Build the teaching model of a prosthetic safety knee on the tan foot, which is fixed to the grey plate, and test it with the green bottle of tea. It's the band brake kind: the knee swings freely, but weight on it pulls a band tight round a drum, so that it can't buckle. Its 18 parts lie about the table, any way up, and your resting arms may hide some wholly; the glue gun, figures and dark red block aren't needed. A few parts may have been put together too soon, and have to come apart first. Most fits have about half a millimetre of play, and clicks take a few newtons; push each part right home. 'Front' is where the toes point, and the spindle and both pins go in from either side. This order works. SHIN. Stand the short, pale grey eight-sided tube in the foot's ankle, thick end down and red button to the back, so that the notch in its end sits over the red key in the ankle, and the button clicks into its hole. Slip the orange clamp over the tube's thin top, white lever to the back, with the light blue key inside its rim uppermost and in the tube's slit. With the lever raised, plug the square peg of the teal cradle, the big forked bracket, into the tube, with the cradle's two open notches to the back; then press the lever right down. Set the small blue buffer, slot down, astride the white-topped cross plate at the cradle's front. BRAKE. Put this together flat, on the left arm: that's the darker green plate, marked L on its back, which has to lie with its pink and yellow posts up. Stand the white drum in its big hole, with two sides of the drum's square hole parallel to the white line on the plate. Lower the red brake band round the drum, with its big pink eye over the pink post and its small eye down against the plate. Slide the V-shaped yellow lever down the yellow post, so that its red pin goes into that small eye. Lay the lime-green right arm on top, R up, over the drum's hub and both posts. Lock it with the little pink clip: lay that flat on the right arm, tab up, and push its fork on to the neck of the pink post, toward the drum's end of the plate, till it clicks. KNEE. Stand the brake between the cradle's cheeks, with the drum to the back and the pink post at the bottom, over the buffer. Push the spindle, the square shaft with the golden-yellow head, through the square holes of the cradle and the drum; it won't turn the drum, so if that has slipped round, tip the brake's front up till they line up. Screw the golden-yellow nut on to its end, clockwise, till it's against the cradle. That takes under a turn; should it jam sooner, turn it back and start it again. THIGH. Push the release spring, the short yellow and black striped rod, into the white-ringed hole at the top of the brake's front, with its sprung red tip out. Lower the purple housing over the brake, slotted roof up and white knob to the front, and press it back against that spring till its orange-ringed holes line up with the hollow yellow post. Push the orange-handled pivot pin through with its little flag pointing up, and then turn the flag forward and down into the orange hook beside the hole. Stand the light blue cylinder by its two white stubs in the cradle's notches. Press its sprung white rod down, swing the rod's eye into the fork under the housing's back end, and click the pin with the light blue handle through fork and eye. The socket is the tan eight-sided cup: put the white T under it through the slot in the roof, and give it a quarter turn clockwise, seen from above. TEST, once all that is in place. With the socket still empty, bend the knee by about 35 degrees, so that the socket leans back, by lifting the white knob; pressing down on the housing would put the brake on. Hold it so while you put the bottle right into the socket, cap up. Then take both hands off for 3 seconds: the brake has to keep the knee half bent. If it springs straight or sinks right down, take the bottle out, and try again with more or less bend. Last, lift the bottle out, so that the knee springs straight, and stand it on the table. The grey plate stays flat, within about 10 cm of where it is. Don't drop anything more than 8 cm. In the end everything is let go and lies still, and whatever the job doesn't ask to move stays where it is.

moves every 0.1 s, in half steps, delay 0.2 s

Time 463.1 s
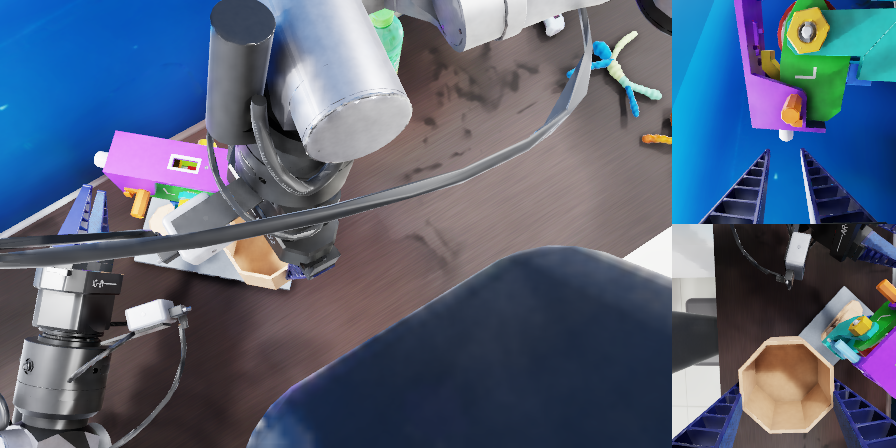C573 R485657292475594479443503582075e562580321 L436667312516482597507598517033e455659186

R449450542500500500490
R467478531
R464498534
R460516538
